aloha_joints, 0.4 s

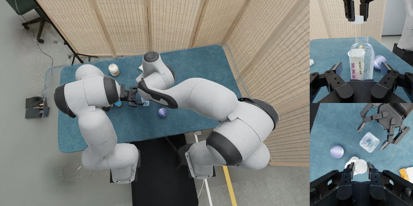R joints 9 -6 27 -136 3 130 -135, 390 36 220, 0 -1 -100, 83 55 -1, 27. L joints 1 24 12 -141 -74 93 121, 384 102 113, -6 -98 -21, -100 6 0, 85. Camera -37 44 1114, 35 -2 -94, -5 -100 0
[0.012, 0.421, 0.207, -2.453, -1.289, 1.623, 2.113, 1.00, 0.159, -0.110, 0.473, -2.376, 0.060, 2.271, -2.357, 0.32]

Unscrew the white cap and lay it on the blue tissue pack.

[0.095, 0.421, 0.275, -2.396, -1.157, 1.541, 2.089, 1.00, 0.087, -0.163, 0.371, -2.541, 0.085, 2.387, -2.412, 0.00]
